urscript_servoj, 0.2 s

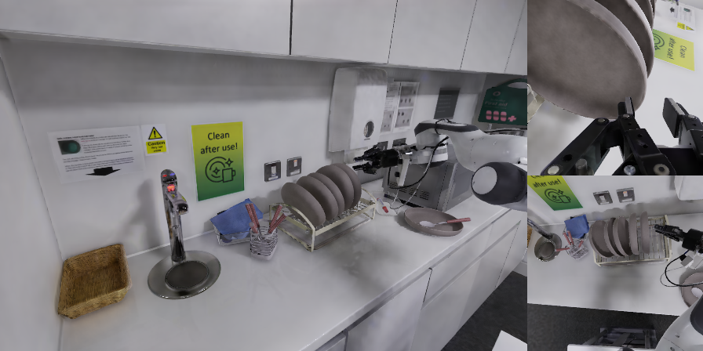R joints -50 53 14 -52 69 88 -32, 720 -308 251, 55 82 -17, -16 30 94, 36. Camera 142 627 555, 75 -58 -33, -61 -79 0
servoj([-0.8737, 0.9262, 0.2462, -0.9035, 1.2021, 1.5300, -0.5624])
rq_move(151)

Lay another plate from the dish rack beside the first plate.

servoj([-0.8563, 0.9005, 0.2483, -0.9499, 1.2086, 1.5600, -0.5775])
rq_move(152)
